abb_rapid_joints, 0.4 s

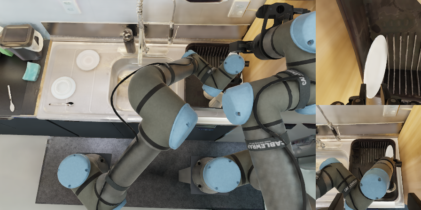R joints -73 -55 -112 -77 84 16, 380 -315 598, 46 1 -89, 0 -100 -1, 88. L joints -133 -142 -78 -15 97 146, 554 -410 209, 47 -29 -83, 19 95 -23, 23. Camera -13 -42 1204, 31 2 -95, 3 -100 -1
T_ROB_R: MoveAbsJ [-72.5,-55.4,-111.8,-77.5,83.9,15.8], vmax, fine, tool0;
T_ROB_R: g_MoveTo 87.6;
T_ROB_L: MoveAbsJ [-133.4,-141.7,-78.5,-15.4,96.6,146.1], vmax, fine, tool0;
T_ROB_L: g_MoveTo 23.1;

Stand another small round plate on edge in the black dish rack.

T_ROB_L: MoveAbsJ [-132.7,-140.8,-82.1,-11.3,98.6,142.3], vmax, fine, tool0;
T_ROB_L: g_MoveTo 23.6;
